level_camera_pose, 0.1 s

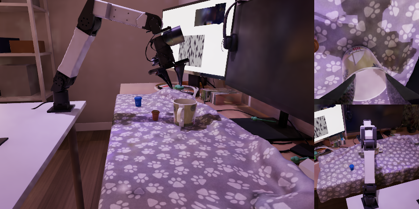R 71 153 817, 33 93 -15, 90 -26 35, 37. Camera 295, 0 27 96, 100 0 0
R518538454533593485590474535037

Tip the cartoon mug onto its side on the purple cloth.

R522541453525594477587489548037
